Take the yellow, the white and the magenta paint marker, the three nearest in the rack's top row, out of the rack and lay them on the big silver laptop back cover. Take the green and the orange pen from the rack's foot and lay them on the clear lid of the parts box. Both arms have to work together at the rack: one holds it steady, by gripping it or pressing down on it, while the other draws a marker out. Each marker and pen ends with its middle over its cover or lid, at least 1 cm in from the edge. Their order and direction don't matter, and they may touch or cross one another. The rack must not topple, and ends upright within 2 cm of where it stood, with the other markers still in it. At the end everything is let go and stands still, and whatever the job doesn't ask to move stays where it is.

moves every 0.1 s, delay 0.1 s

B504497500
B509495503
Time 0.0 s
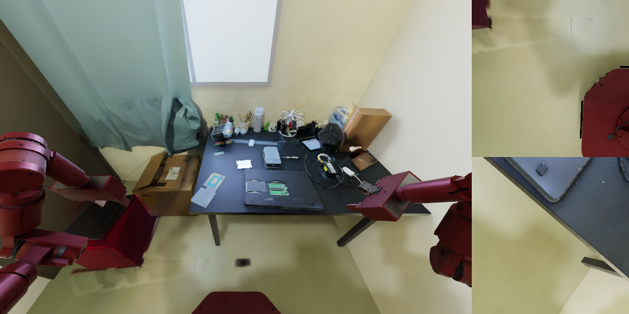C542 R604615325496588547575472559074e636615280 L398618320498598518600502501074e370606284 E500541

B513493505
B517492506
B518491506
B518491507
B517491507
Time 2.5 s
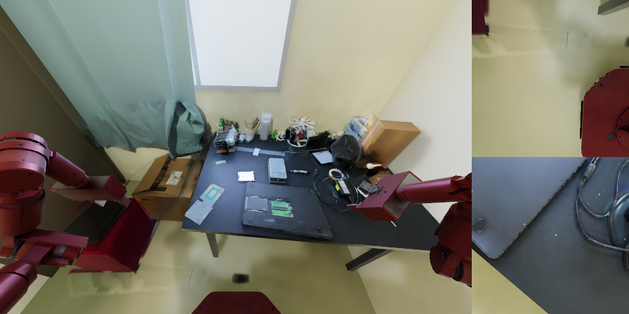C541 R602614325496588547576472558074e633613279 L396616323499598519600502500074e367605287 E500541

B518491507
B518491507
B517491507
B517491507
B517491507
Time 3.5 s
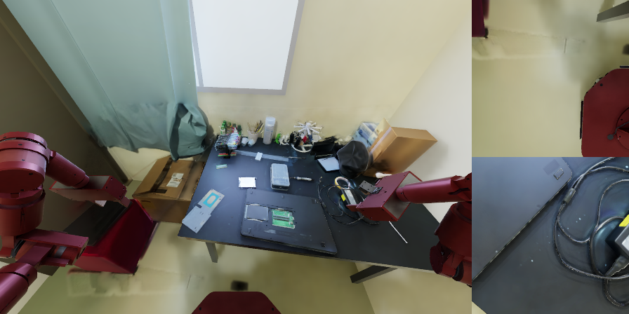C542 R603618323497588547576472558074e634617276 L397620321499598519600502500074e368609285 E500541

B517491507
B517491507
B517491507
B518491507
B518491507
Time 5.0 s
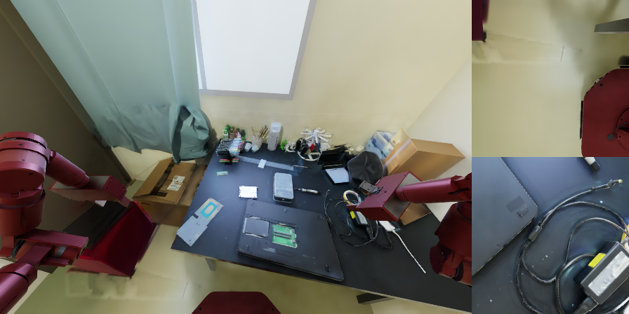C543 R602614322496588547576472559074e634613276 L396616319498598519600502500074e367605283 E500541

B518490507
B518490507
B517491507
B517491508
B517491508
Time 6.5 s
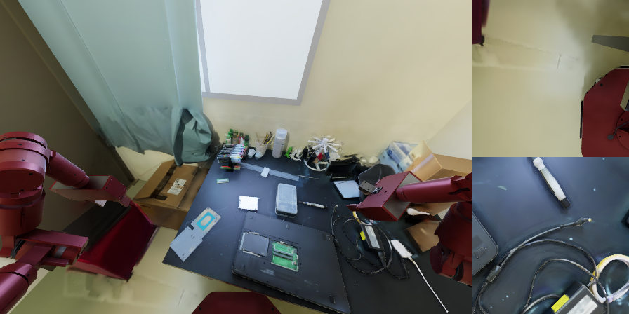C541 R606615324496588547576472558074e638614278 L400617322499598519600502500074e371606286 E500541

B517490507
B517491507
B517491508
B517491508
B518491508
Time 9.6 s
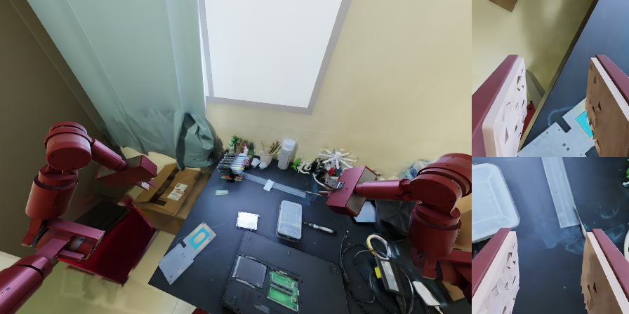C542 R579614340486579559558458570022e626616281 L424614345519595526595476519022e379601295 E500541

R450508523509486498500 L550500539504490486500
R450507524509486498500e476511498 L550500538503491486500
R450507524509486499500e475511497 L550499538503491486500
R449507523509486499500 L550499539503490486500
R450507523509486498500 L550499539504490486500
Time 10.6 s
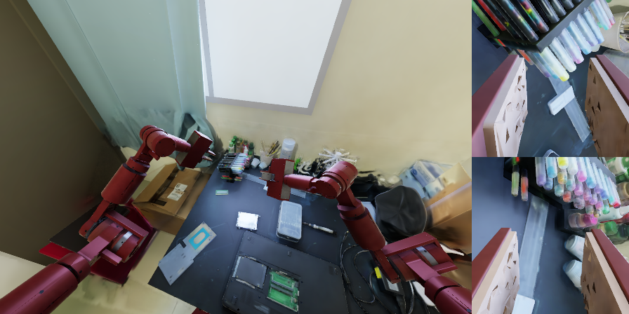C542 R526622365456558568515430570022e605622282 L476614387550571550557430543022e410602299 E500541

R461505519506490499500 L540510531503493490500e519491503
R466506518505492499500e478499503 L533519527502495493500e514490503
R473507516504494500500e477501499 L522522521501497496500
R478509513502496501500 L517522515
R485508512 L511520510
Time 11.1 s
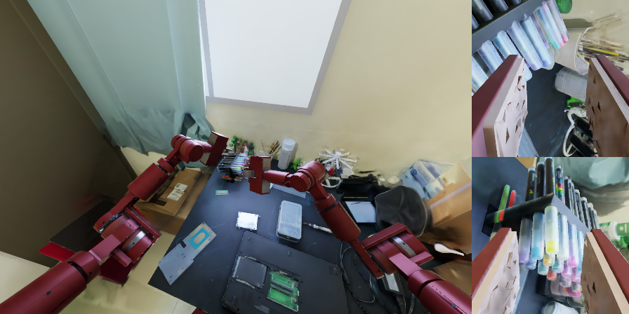C542 R508626375446553566503423564022e595621284 L493622402554562558542421546022e420598300 E500541

R490506510 L508515506
R495503505e490501497 L504508503e499496502
R498501501e493503496 L502502501e495497503
hold
hold
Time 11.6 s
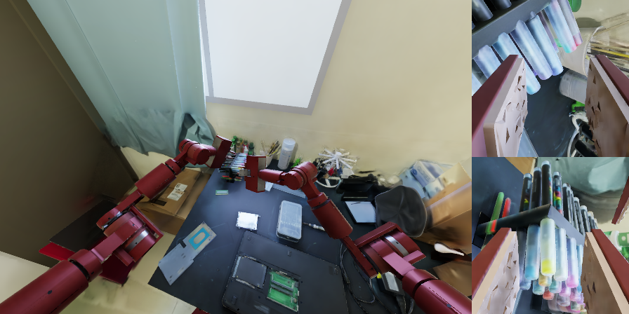C542 R505628378445552565503423563022e591620284 L497627404554562557542421545022e422595301 E500541

hold
hold
R496504503501501499500 L498507498501500500478
R491508507 L496515496501500500478
R494510509 L495522496
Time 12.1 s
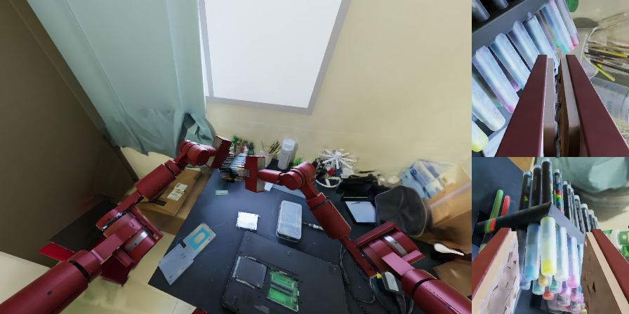C542 R504630379446552566503422563022e590620284 L496628404554561558542421544000e422597300 E500541

R499511511500501500500e490502496 L496522497
R504510511e492503495 L498520498e492506497
R506507508 L498518498e492504499
R507505506 L498515500
R506504506 L500513500
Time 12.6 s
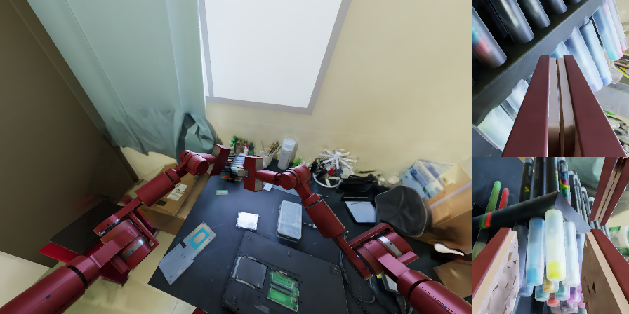C542 R504635384447552567503422563022e587620284 L495638403554561558542421544000e419600298 E500541

R504503505 L500508500
R503503503e495503495 L500506499
R502501501e494503494 L500503500
Le495499501
Le495499501
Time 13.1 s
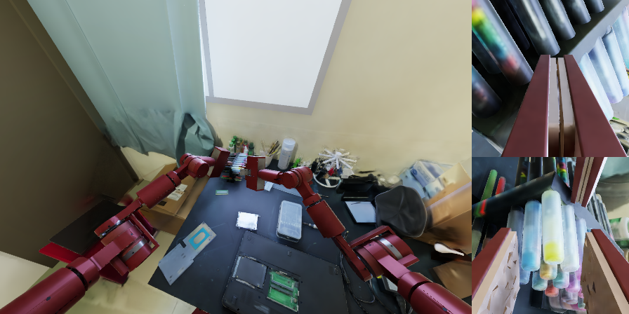C542 R506636386447552567503422563022e587621283 L495641403554560559541420544000e420601298 E500541

hold
hold
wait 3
R494503505 L500501500501500499504
R487506509500501500500
R485507511
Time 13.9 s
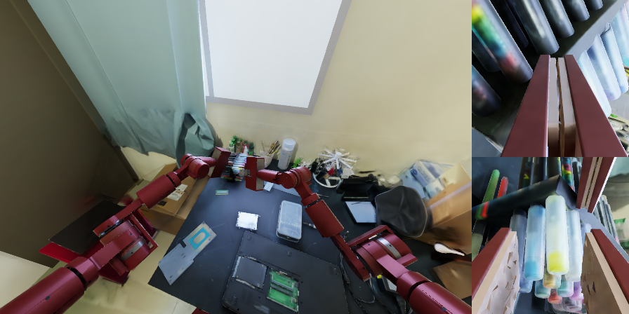C542 R505637387447552567503423563022e585620283 L495641403555559559541420543000e419601298 E500541

R487508512 L500501499
R495507511501501500500e488496501
R501506510e492498499 Le495496503
R504506507 Le494495504
R505504505
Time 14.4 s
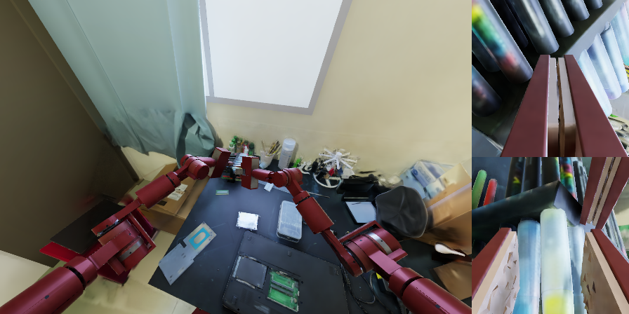C542 R502642392448552568503422562022e580618285 L495641403555559559541420543000e418600298 E500541

R504502503500500500494
R502500501500500500494
R500499500500500501490
R500500500500500501490
R500500501500500500494
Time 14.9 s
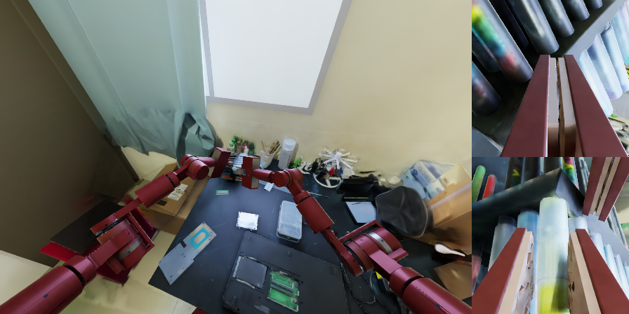C542 R502642393448552568504422562010e580618285 L495641403555559559541420543000e417600299 E500541

R500499501500500500495
R500500500500500500495
R500500500500500500495
R500500500500500500504
R503500501500498501500
R506501501501496503500
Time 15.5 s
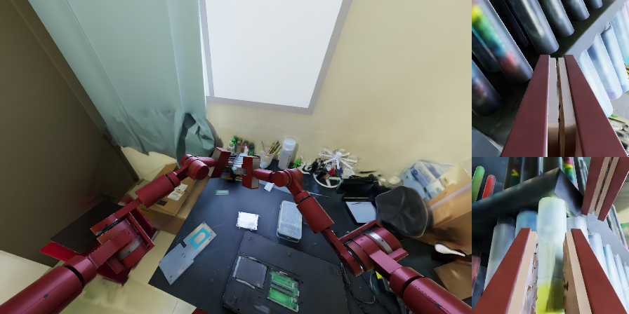C542 R503642393447551567504422562008e580618285 L495641403555559559541420543000e417600299 E500541

R508500500501497503500
R509499498
R506499499e498503496
R502500500e495501497 Le497496503
Le497496503
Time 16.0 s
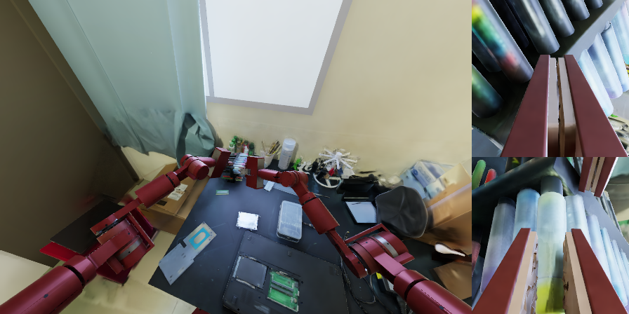C542 R506642393443549566503421562008e583619284 L495641403555559559541420543000e417600299 E500541

hold
hold
hold
R511497496
R521495492
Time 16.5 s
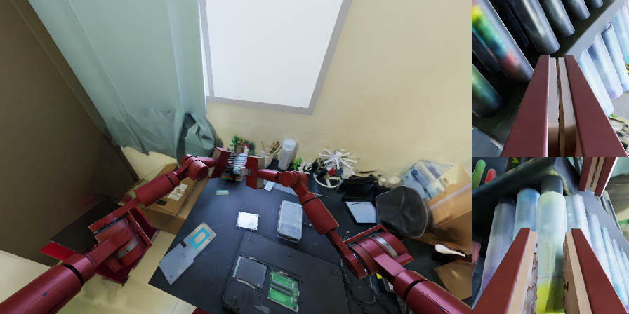C542 R507642393443549566503421562008e584620283 L495641403555559559541420543000e416599300 E500541

R529494490
R532494489
R534494488
R533494488
R532490484
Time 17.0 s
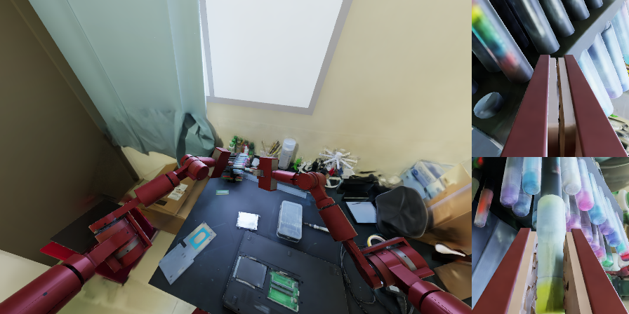C542 R522638387443549566503421561008e594625279 L495641403555559559541420543000e416599300 E500541

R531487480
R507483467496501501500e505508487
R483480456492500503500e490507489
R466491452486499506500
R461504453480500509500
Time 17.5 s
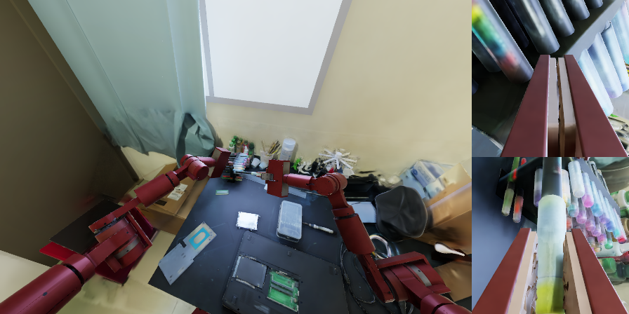C542 R523629369441554560509430571008e597629272 L495641403555559559541420543000e416599300 E500541

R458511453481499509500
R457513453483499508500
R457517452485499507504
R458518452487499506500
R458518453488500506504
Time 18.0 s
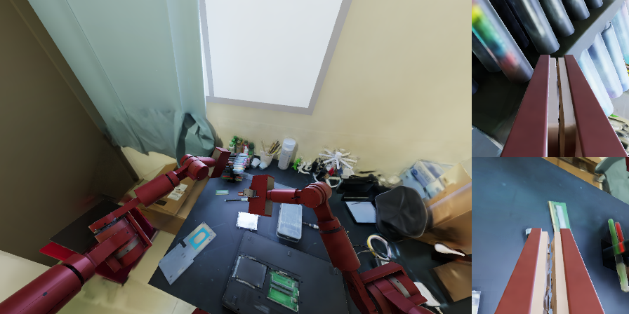C542 R503636346433560544516454588000e585632265 L495641403555559559541420543000e416599300 E500541

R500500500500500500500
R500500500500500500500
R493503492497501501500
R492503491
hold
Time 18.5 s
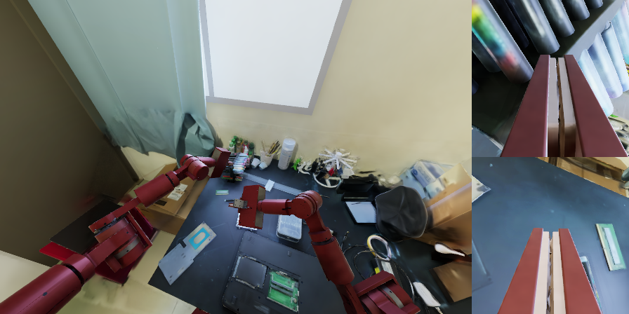C542 R495639338431561539517462591000e580633260 L495641403555559559541420543000e416599300 E500541

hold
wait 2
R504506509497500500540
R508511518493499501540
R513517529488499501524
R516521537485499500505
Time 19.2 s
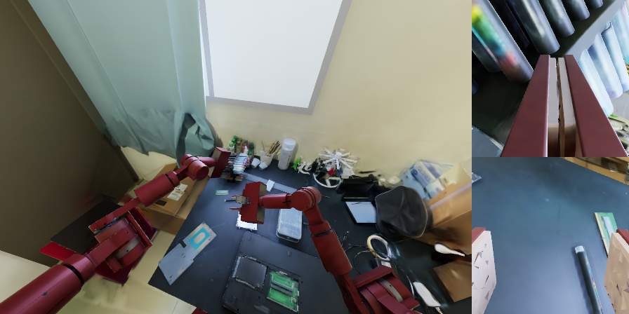C542 R498643344430563534517469593042e580631265 L495641403555559559541420543000e416599300 E500541

R517523541484498500500
R517525542483498501500
R514526534487499501500
R511527526490499501500
R507527515494500500500
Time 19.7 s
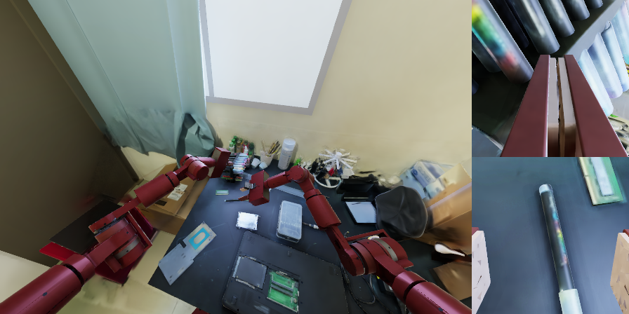C542 R507658363429569514514495599045e581617285 L495641403555559559541420543000e416599300 E500541

R503523509497501500500
R500520503
R500514501
R500507500
hold
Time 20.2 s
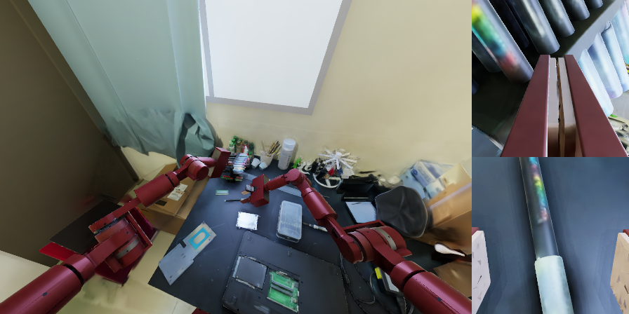C542 R509668366430570511515500599045e581612290 L495641403555559559541420543000e416599300 E500541

hold
hold
R499501500
R499502500
R500502500
R500502500
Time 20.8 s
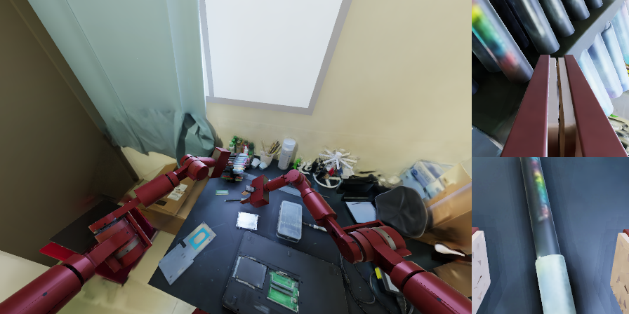C542 R509669366429570511515500599045e580612290 L495641403555559559541420543000e416599300 E500541

R500502500
hold
R500502500
R500503500
R500503500
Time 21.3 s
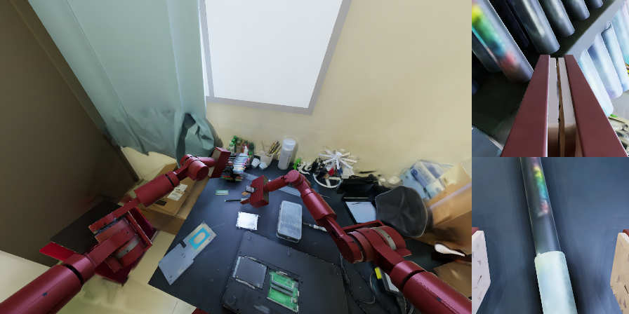C542 R509670366429570511515500599045e580612290 L495641403555559559541420543000e416599300 E500541

R500502500
R500502500
hold
R500502500
R500502500
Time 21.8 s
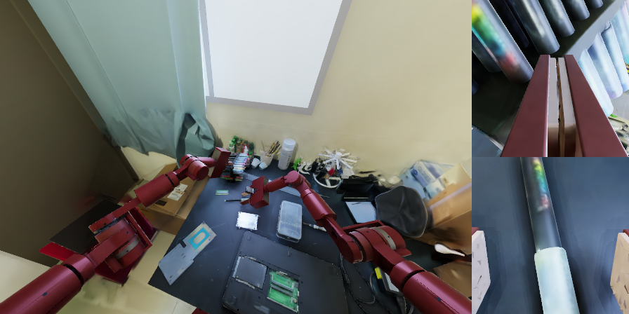C542 R509671366429570511515500599045e580612290 L495641403555559559541420543000e416599300 E500541

R500503500
R500503500
R500502500
hold
hold
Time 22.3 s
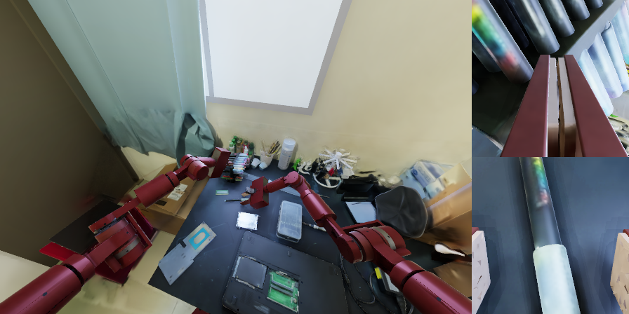C542 R509672366429570511515500599045e580612290 L495641403555559559541420543000e416599300 E500541

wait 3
R500499500500500500494
R500498500500500500494
R500498500500500500488
R500499500500500500488
R500500500500500500488
R500500500500500500488
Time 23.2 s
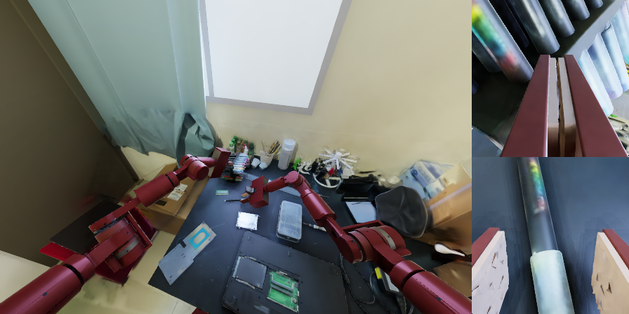C542 R509671367429570511515499599028e580612290 L495641403555559559541420543000e416599300 E500541

R500500500500500500488
R500500500500500500489
R500500500500500500491
R500500500500500500493
R500500500500500500494
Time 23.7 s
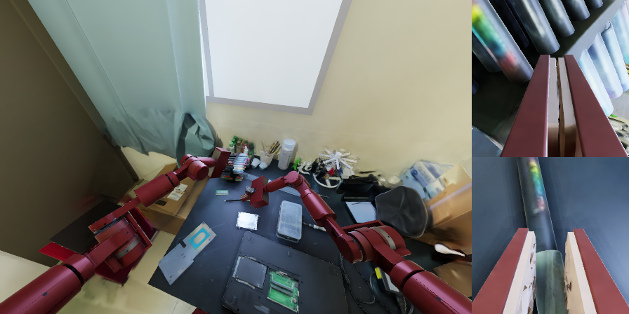C542 R509671367429570511515499599009e580612290 L495641403555559559541420543000e416599300 E500541

R500500500500500500495
R500500500500500500495
R500500500500500500504
hold
hold
hold
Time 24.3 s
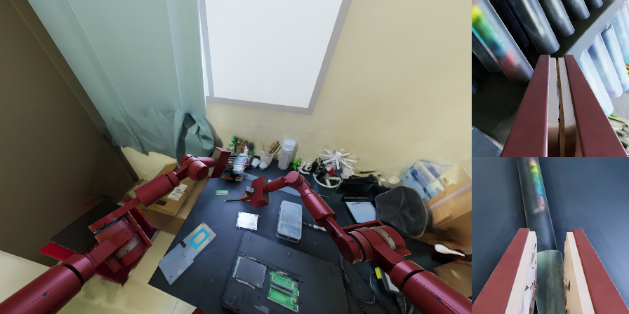C542 R509671367429570511515499599009e580612290 L495641403555559559541420543000e416599300 E500541

hold
R500490500
R500480500
R497468496
R494460492
R481469477
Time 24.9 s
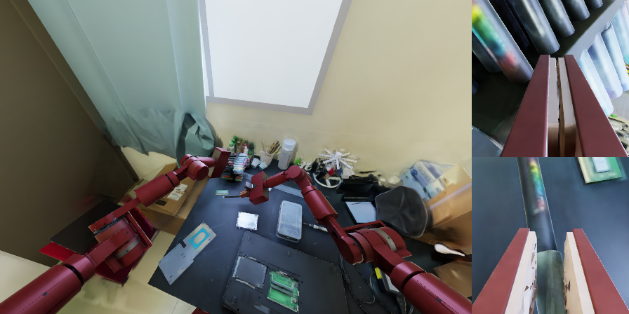C542 R507659366429569511515500599009e580613288 L495641403555559559541420543000e416599300 E500541

R468479463500501499500
R461492454
R460500453500500499500
R460503452500501498500
R459502452
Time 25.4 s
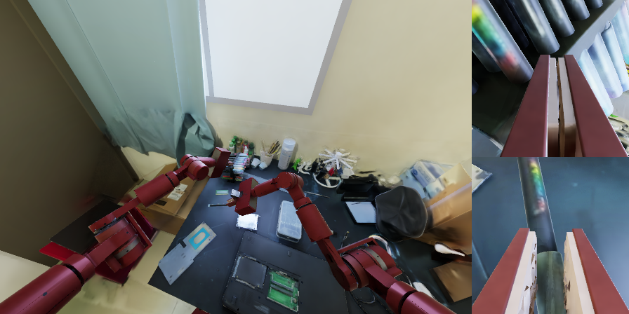C542 R490652346430571512517500599009e573622277 L495641403555559559541420543000e416599300 E500541

R458502452500501499500
R459501453
R459500453500501499500e488506481
R459501453e490504485
R461502455
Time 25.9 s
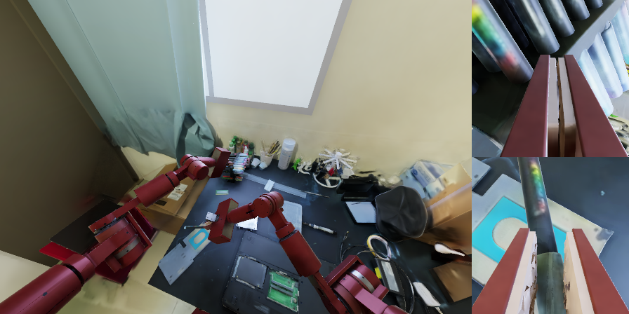C542 R468653321432572514520500598009e563627263 L495641403555559559541420543000e416599300 E500541

R463502457500501499500
R469509464
R474515470e496501495
R484522481e506503504
R493525492
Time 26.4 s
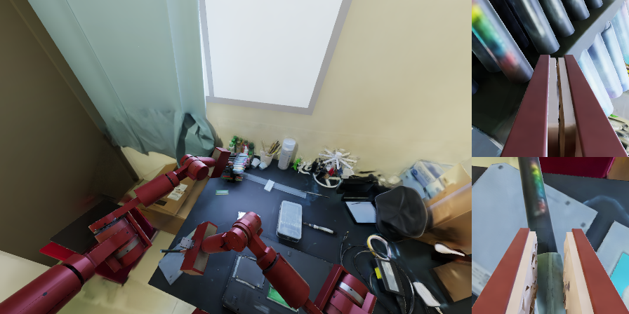C542 R451658302433573514521500598009e557628255 L495641403555559559541420543000e416599300 E500541

R498521497
R499516499
R500508500e505500507
R500502500e504499509
hold
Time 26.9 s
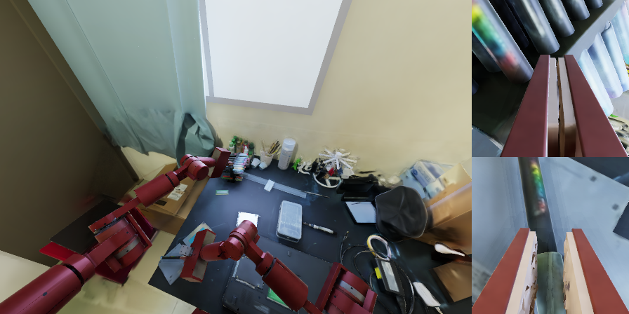C542 R450666300433573514520499598009e560629255 L495641403555559559541420543000e416599300 E500541

hold
hold
hold
R500500500500500500514
R500500500500500500513
hold
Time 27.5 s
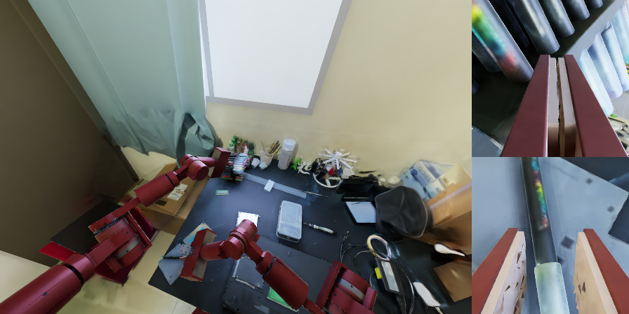C542 R450666301433573514520499598019e560629256 L495641403555559559541420543000e416599300 E500541

hold
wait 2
R502489500
R504478499
R508466503501500499500
R512459507502500499500e506492525
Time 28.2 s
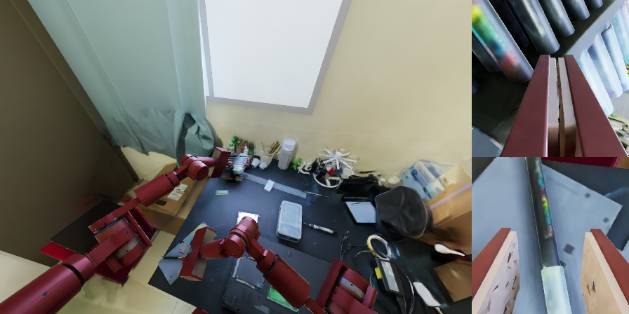C542 R451659300433573514520499598022e561628258 L495641403555559559541420543000e416599300 E500541

R519463524507500498500e514490535
R527470539512499496500
R530480549514499496500
R529487552515499496500
R530490553515500495500
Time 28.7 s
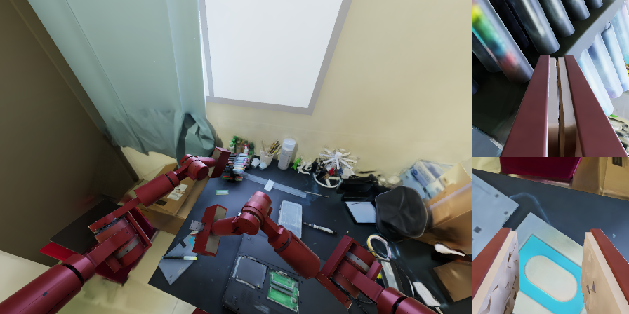C542 R463644317437573526519481596022e568624272 L495641403555559559541420543000e416599300 E500541

R530490552515500496500
R530490552515500496500
R530490553515500495500
R530489553516499495500
R530489553516499496500
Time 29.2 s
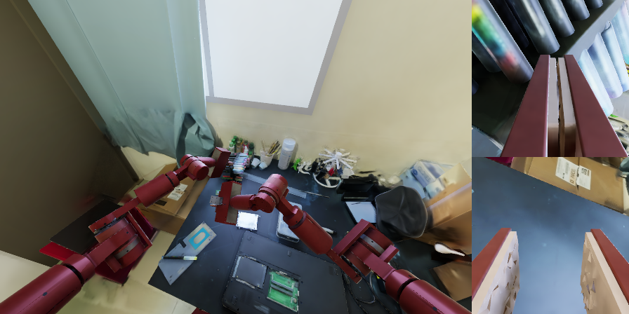C542 R479638345442568546515454587022e579620283 L495641403555559559541420543000e416599300 E500541

R530490552515500496500e514499505
R530489552515500496500e509500502
R528490549514500496500
R528491548513500496500
R526494543511500497500
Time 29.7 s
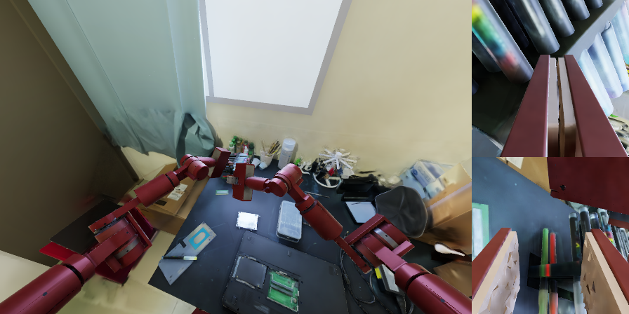C542 R496632374447556564509428569022e588618287 L495641403555559559541420543000e416599300 E500541

R525498538509500497500e505501499
R522504528505500498500e500505495
R519511520502500500500
R515511514
R512510511
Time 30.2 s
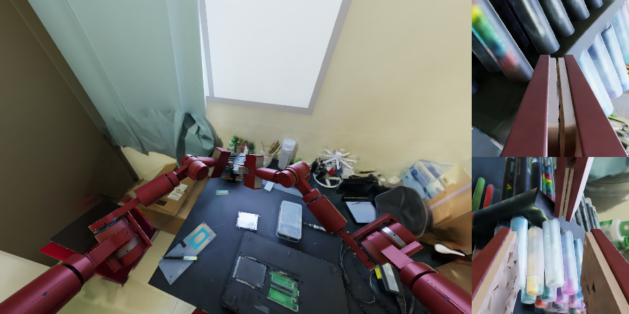C542 R506634388448551569506422562022e591617288 L495641403555559559541420543000e416599300 E500541

R505505505e496503496
R502501501e494503496
hold
hold
hold
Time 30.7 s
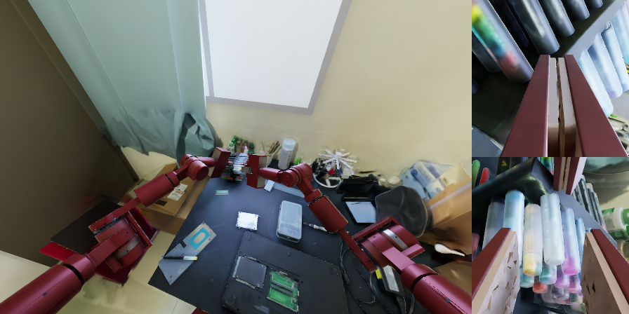C542 R508636390448551569507422562022e591618287 L495641403555559559541420543000e416599300 E500541

hold
R493503505
R487507509499499500500
R485507511
R486508512500499500500e478493503
R493508511e482495500
R500508510
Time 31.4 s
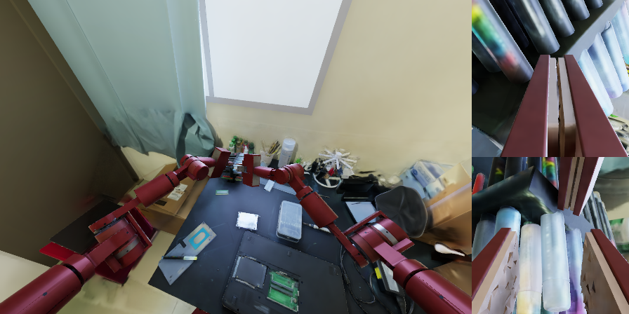C542 R503640395448552568504422563022e585615289 L495641403555559559541420543000e416599300 E500541

R504506508
R505503506
R503502502500499500494
R501501501500499500494e496501498
R501501500499500500490e495501498
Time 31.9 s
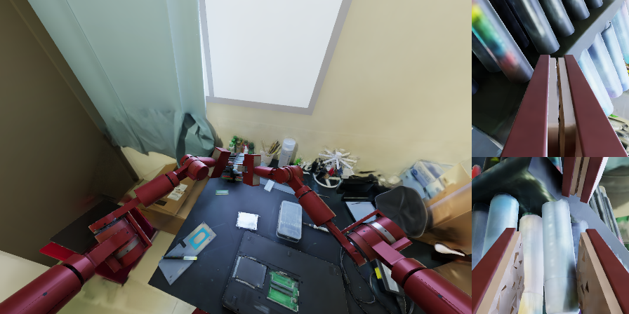C542 R504642398447551567504422563018e583614290 L495641403555559559541420543000e416599300 E500541

R500501500499501500491
R500500500500500500494
R500499500500500500495
R500500500500500500495
R500500500500500500495
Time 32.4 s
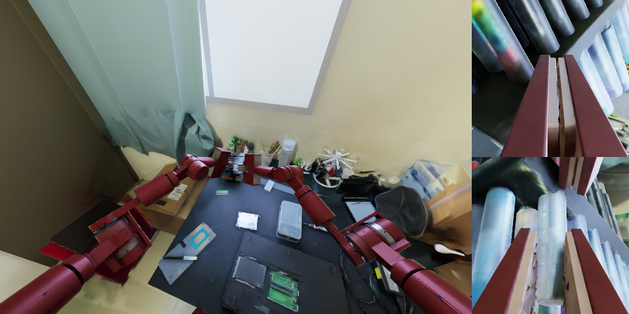C542 R504642398447552567504422563008e582614289 L495641403555559559541420543000e416599300 E500541

R500501500500500500504
R502501500500499501500
R505501501501498501500
R508500500
R508499497
R505499498
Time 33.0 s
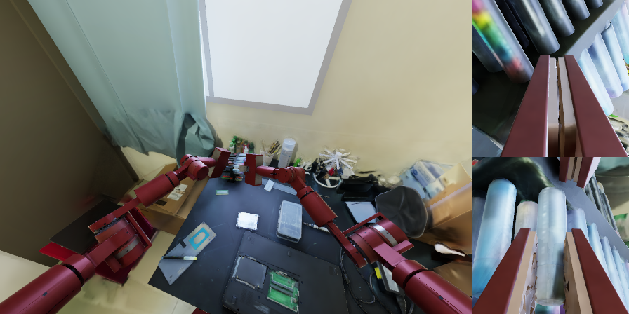C542 R506642397445550567504422562008e584615289 L495641403555559559541420543000e416599300 E500541

Re496502497
Re495501497
hold
hold
hold
